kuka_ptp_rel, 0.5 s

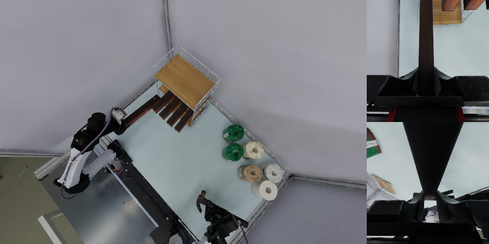R joints -11 77 61 -59 -12 51, 260 -291 133, 30 15 -94, -81 -48 -33, 29. L joints 22 43 64 -63 12 11, 184 353 254, 76 8 -65, 11 -99 1, 33. Camera 295 -15 1124, 16 19 -97, 77 -64 0

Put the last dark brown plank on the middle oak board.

R: PTP_REL {A1 -3.16, A2 2.66, A3 -3.62, A4 1.82, A5 -0.85, A6 24.82}
R: GRIP(0.0)
L: PTP_REL {A1 -0.82, A2 0.00, A3 0.62, A4 1.02, A5 -0.58, A6 -0.89}
L: GRIP(0.0)
